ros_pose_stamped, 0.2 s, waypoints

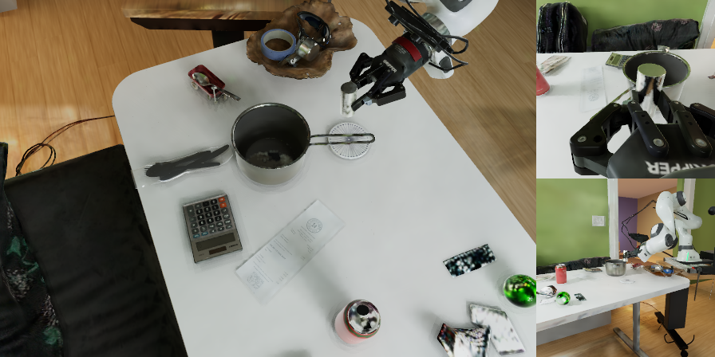R 592 307 166, 53 -77 -36, -84 -53 -12, 32. Camera 1125 140 823, -46 0 -89, -2 100 1
pose: {position: {x: 0.5919, y: 0.3074, z: 0.1660}, orientation: {x: 0.703, y: -0.429, z: 0.519, w: 0.229}}
gripper: {position: 0.0324}

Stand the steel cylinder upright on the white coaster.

pose: {position: {x: 0.5881, y: 0.3247, z: 0.1395}, orientation: {x: 0.714, y: -0.362, z: 0.534, w: 0.273}}
gripper: {position: 0.0001}
